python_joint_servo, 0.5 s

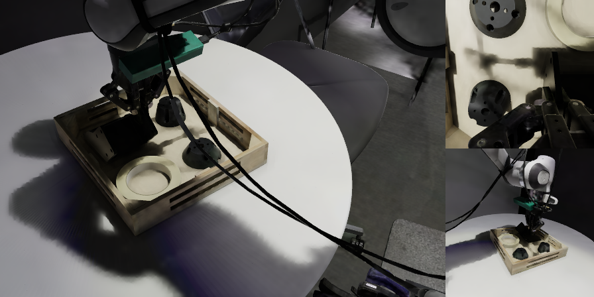R joints -24 32 12 -87 -6 118 17, 674 -175 71, -2 2 -100, 47 88 1, 7. Camera 250 410 650, 30 -67 -68, -91 -41 0
arm.servo_j([-0.421, 0.567, 0.203, -1.517, -0.105, 2.058, 0.298])
arm.gripper.move(0.007)

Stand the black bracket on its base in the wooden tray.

arm.servo_j([-0.412, 0.570, 0.194, -1.522, -0.122, 2.085, 0.331])
arm.gripper.move(0.000)
